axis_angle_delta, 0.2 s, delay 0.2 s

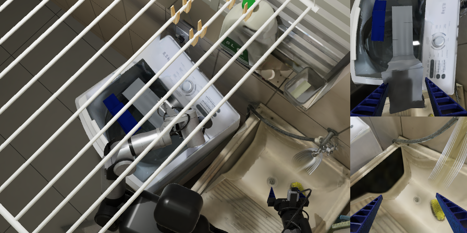R 339 -409 306, 73 33 -60, 38 -92 -3, 103. L 403 119 490, 26 33 -91, 91 -39 12, 67. Camera 14 -37 2201, 23 9 -97, 39 -92 0

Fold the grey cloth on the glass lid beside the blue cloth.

left position: 0.3 0.8 0.1; rotation: 0.80 -0.59 -0.15 0.7; gripper: 2.6
